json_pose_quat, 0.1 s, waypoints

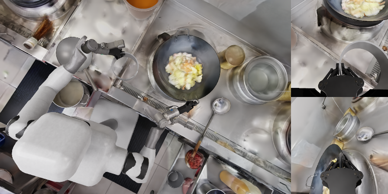R 374 -512 243, 67 -73 -16, -55 -34 -76, 9. L 541 32 175, 36 -60 -71, -87 -50 -1, 8. Camera 207 -145 1181, 10 -6 -99, 33 -94 9
{"right": {"position": [0.374, -0.512, 0.243], "rotation": [0.016, -0.500, 0.575, -0.647], "gripper": 0.009}, "left": {"position": [0.541, 0.032, 0.175], "rotation": [0.185, 0.799, -0.467, 0.330], "gripper": 0.008}}

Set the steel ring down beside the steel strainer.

{"right": {"position": [0.375, -0.511, 0.242], "rotation": [0.019, -0.501, 0.574, -0.647], "gripper": 0.000}, "left": {"position": [0.565, 0.092, 0.177], "rotation": [0.170, 0.824, -0.419, 0.342], "gripper": 0.000}}
